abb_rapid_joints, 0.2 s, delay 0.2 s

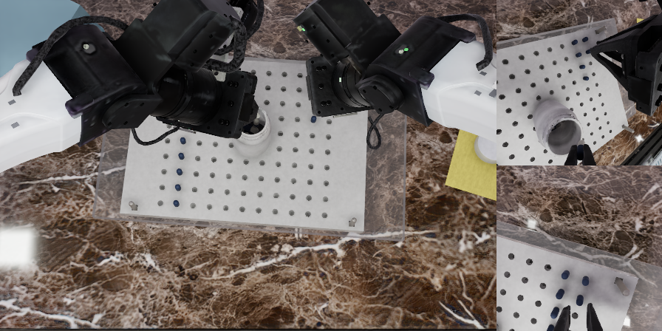R joints 48 112 82 -40 9 34, 332 -101 70, 34 15 -93, 18 -98 -9, 13. L joints -51 108 89 -40 12 -36, 271 5 142, 14 -53 -84, -35 -82 46, 6. Camera 0 -4 875, 27 1 -96, 0 -100 -1
T_ROB_R: MoveAbsJ [48.4,112.0,82.3,-40.1,8.5,33.6], vmax, fine, tool0;
T_ROB_R: g_MoveTo 13.4;
T_ROB_L: MoveAbsJ [-51.1,108.2,89.2,-39.9,12.3,-36.3], vmax, fine, tool0;
T_ROB_L: g_MoveTo 5.6;

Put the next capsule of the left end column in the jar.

T_ROB_R: MoveAbsJ [48.5,111.9,82.4,-40.2,8.3,33.9], vmax, fine, tool0;
T_ROB_R: g_MoveTo 12.7;
T_ROB_L: MoveAbsJ [-51.1,107.8,89.2,-39.9,12.1,-36.2], vmax, fine, tool0;
T_ROB_L: g_MoveTo 1.4;
